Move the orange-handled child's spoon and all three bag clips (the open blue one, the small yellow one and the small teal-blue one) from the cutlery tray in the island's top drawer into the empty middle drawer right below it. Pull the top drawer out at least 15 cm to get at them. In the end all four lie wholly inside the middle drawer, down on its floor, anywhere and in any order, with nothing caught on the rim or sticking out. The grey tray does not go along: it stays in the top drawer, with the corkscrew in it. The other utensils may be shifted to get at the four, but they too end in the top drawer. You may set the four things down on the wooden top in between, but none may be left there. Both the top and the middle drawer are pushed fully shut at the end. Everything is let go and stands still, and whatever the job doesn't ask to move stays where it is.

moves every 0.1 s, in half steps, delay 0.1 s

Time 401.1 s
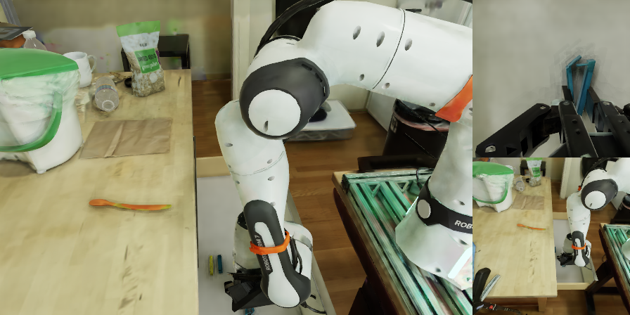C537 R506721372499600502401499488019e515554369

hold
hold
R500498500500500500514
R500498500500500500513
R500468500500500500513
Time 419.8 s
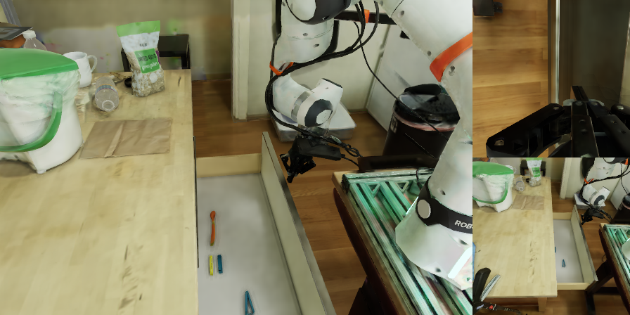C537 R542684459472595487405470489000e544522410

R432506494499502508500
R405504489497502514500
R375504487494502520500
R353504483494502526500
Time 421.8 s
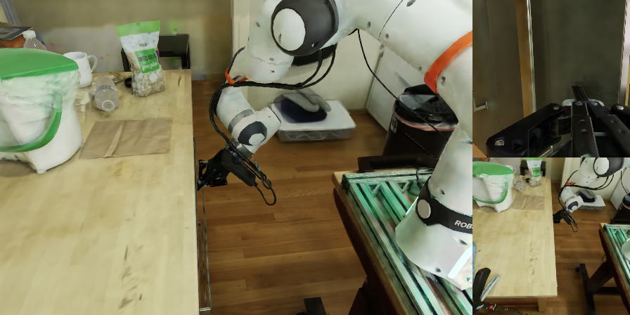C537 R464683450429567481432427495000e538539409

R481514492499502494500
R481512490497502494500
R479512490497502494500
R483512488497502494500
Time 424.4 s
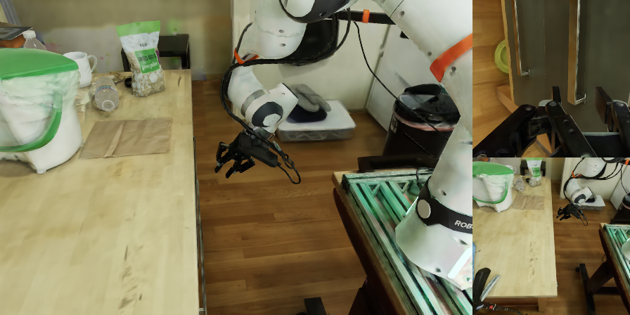C537 R487673458444582493418443492044e540522405

R565460466501498486538
R551478470499498492529
R546488476497498494520
R542490482497498494511
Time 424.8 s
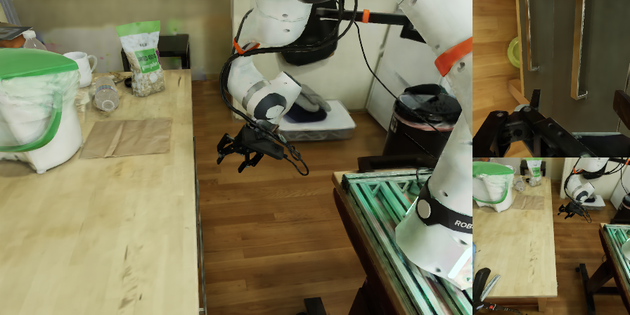C537 R491667456448586495415448490081e540514401

R538488483498498496500
R529486485
R519488488
R511492491
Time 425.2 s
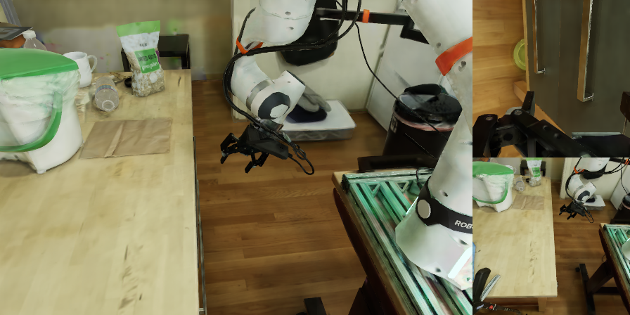C537 R495667455450587495414450490088e541513401

R504496496
hold
R500504502
R500506504
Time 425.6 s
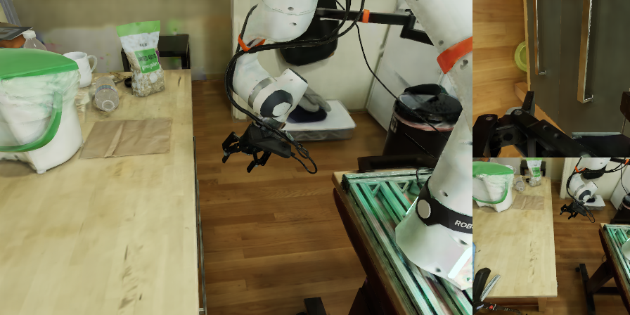C537 R496665453451587494414450490088e542510400

R498506504
R498506504
R496506502
R496506502
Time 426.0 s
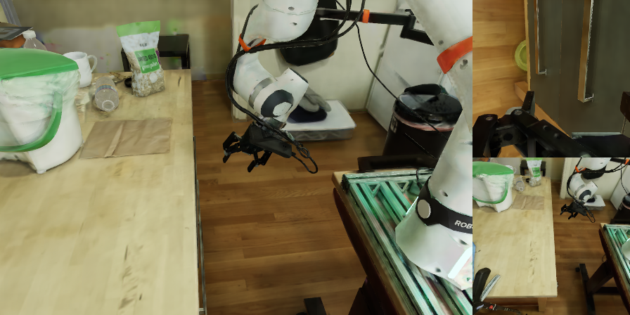C537 R497665454451587494414450490088e542510400

R496504502
R496504502
R496504502
R498504504
R498504504
R498504504
R498504504
R498502504
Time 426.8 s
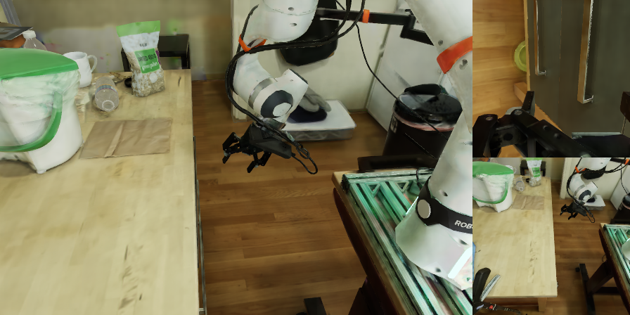C537 R496666454450587494414450490088e542511400

hold
hold
hold
hold
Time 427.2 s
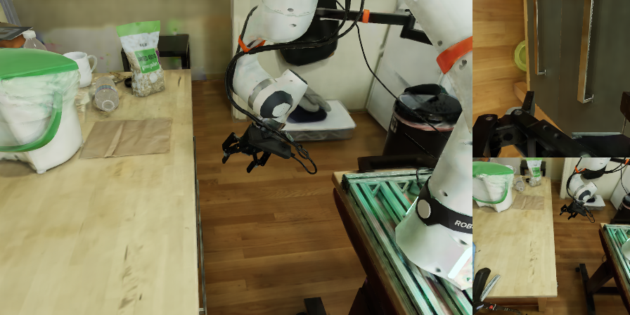C537 R496666454450587494414450490088e542511401

hold
hold
hold
hold
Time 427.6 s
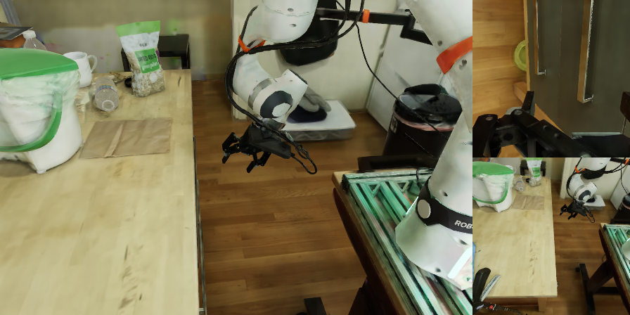C537 R496666454450587494414450490088e542511401

hold
hold
hold
hold
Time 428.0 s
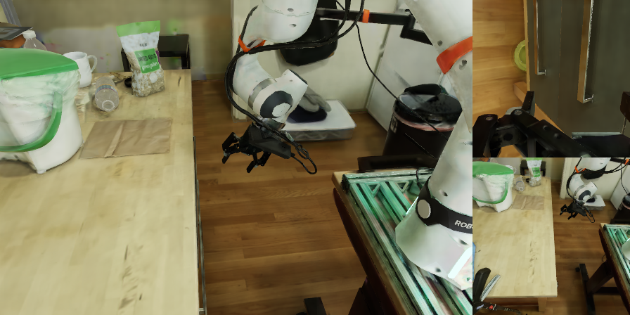C537 R496666454450587494414450490088e542511401

hold
hold
hold
hold
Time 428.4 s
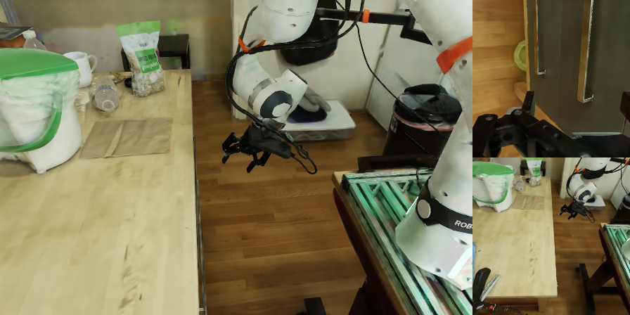C537 R496666454450587494414450490088e542511401

done
